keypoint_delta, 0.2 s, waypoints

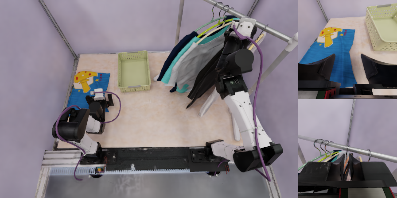R 335 416 521, 41 -39 83, 86 -13 -49, 17. L -322 877 494, -16 16 98, 99 9 14, 91. Camera 937, -3 88 47, 100 3 0

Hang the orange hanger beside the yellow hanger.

R500502501494503504502500499 L500500500500499500500499500
